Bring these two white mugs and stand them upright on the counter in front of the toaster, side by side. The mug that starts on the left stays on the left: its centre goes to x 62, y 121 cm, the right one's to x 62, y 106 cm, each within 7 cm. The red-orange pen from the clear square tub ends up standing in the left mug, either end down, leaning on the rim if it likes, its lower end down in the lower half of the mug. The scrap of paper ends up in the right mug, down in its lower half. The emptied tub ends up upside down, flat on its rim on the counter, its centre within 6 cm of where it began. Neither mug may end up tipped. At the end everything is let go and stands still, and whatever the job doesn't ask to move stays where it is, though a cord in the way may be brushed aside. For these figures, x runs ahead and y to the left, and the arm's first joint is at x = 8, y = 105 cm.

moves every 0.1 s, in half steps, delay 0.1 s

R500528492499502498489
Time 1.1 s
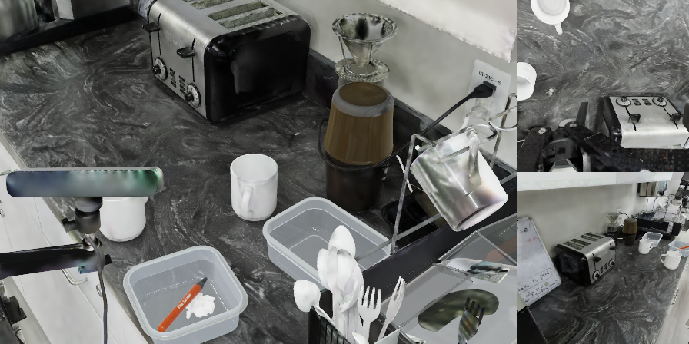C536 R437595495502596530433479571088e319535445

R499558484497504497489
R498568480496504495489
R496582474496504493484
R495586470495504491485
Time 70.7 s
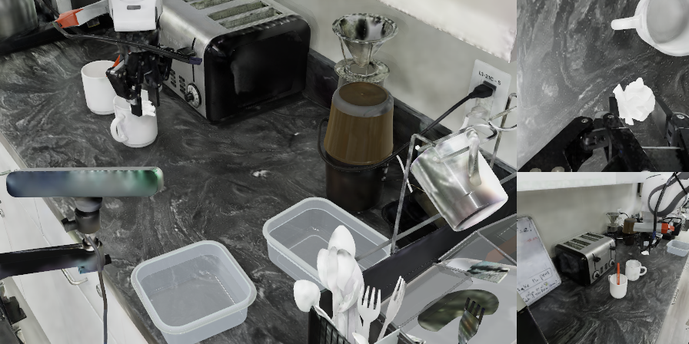C536 R446660519500600496558503581038e352538474

R462508568506466500490
R466512565504468501490
R471516557502472499490
R477516549502476499490
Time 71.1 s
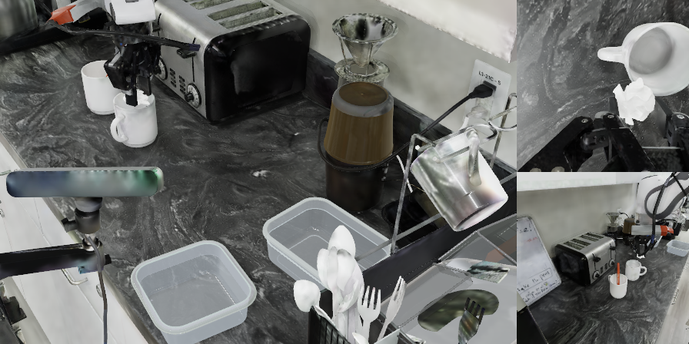C536 R442662529500600498544501590038e352539476

R484512543502480499490
R488508535502484499490
R492504530502488499490
R493502525502490499490
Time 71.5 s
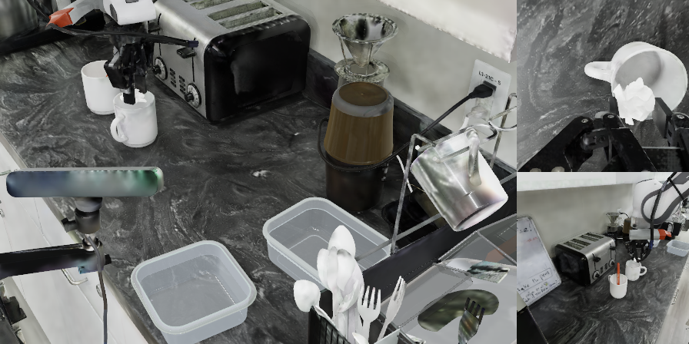C536 R440664534500600499536501593038e352539479

R493502525502490499490
R492502523502490499490
R491502526502490499490
R492500521500492500490
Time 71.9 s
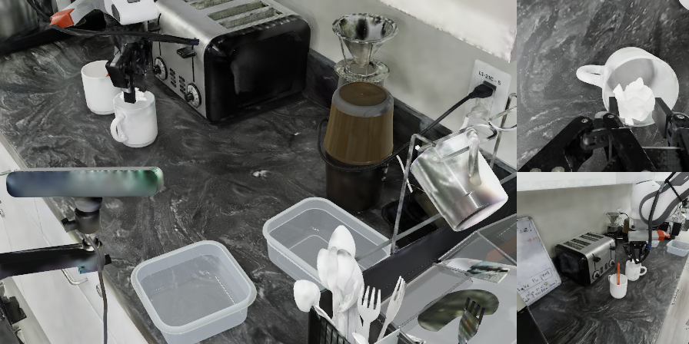C536 R440665536500600500531500595038e353540480

R495498516
R495498510
R496496507
R495496506
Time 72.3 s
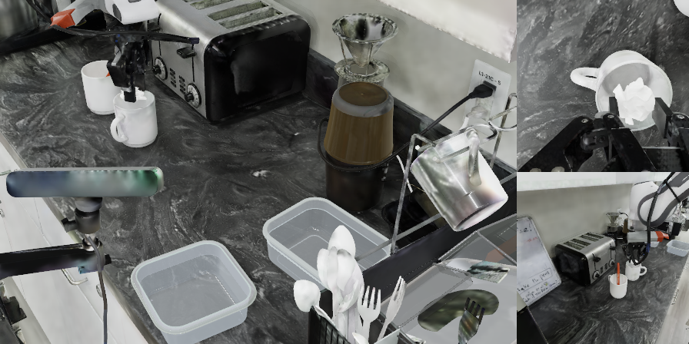C536 R439665538500600500530500595038e353540481

R495494506
R495494504
R496496501
R498496499
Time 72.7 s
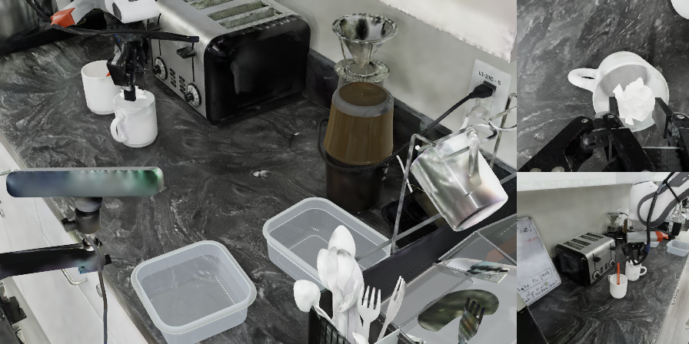C536 R439665539500600500529500596038e353540481

R499496496
R499496496
R497498497
R497498497
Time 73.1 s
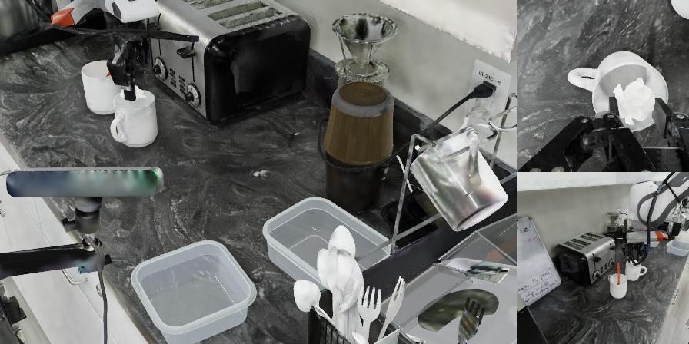C536 R439665539500600500529500596038e353540481

R496498499
R496498499
R496498499
R497498497
R497498497
R498498499
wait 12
R498506499
R496510499
R496516501
R499520502
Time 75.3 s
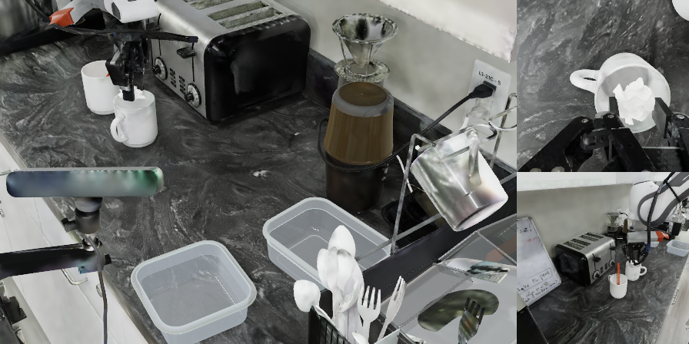C536 R438665538499600499529501596038e353540481

R501522504
R504526505
R509528508
R509532508
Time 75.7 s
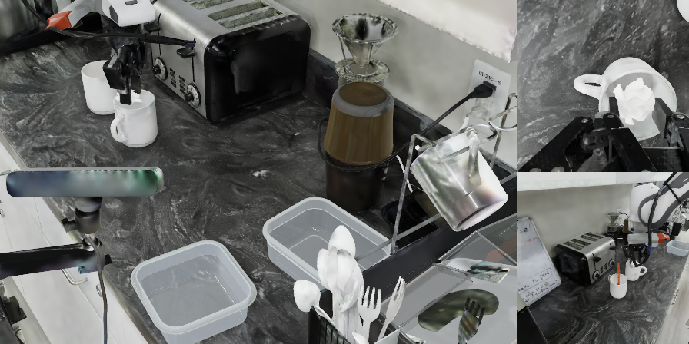C536 R437667537498600499529501596038e353540481

R511534509
R514534510
R514538510
R516540512
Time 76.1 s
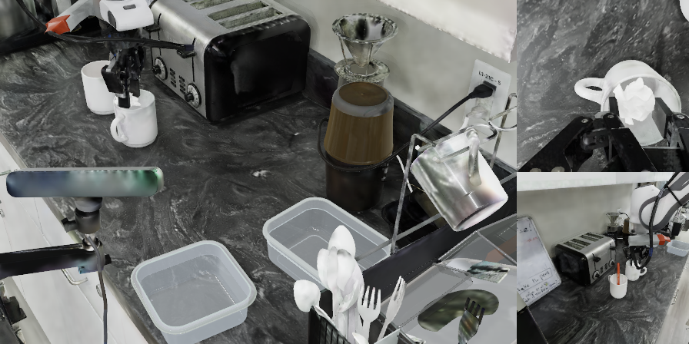C536 R437668537499600500530501596038e353540481

R516544510
R513546509
R513548509
R513542509
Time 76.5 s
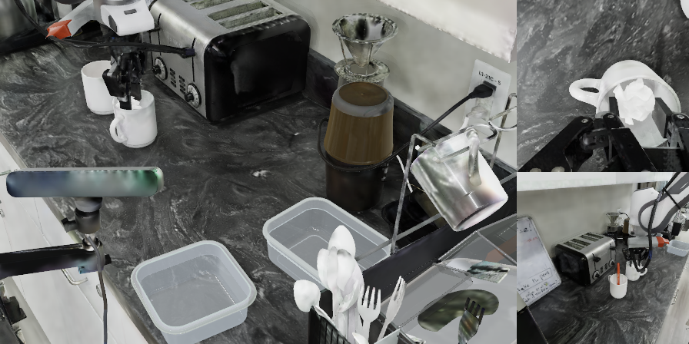C536 R437671538499600500530501595038e354541482

R513534509
R515528508
R515522508501498498514
R515522508
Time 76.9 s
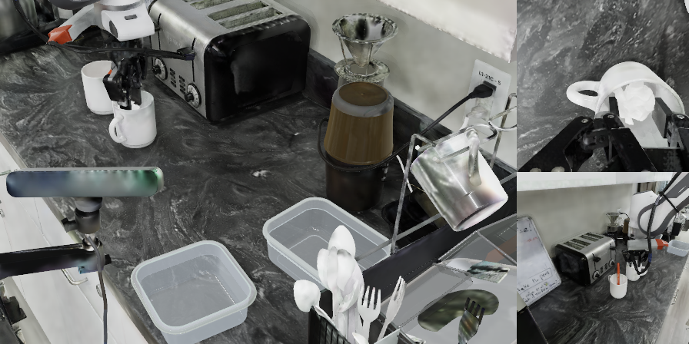C536 R437673538499600500530501595038e355542483

R512520507
R510516505499498498496
R507512502500500500495
R507512502500500500495
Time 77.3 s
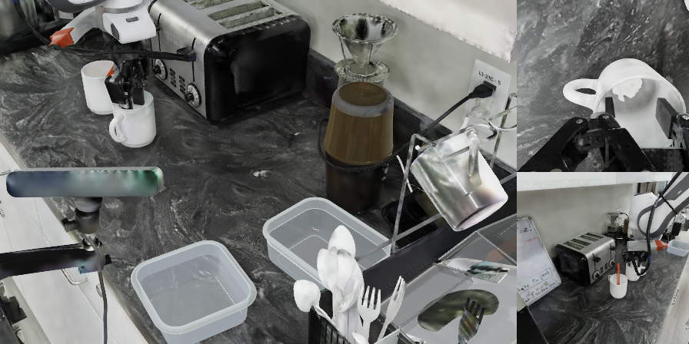C536 R438674538500600500530500596039e356542484

R507510502
R507502502
R505492503
R500500500
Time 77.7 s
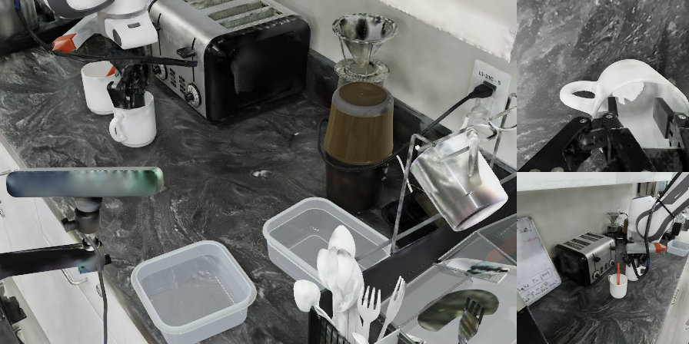C536 R438677539500600500529500596040e357543486

R500500500
hold
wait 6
R500500500500500500493
R500500500500500500493
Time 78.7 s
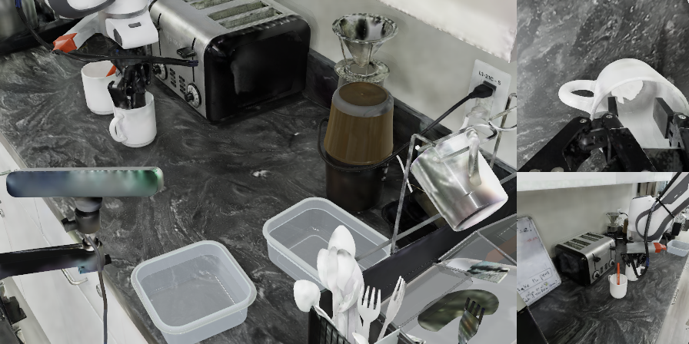C536 R438677539500600500530500596040e357543486

R500500500500500500493
hold
hold
R500496500
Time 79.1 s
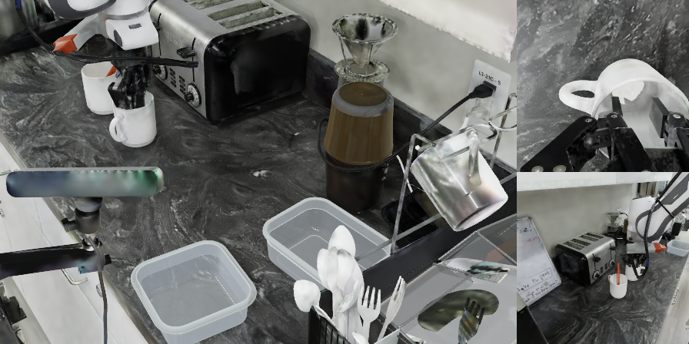C536 R438677539500600500530500596033e357543485

R500496500
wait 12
R498462499
R498428499
R499382496498498501500
R495350489
R501368456485492498500
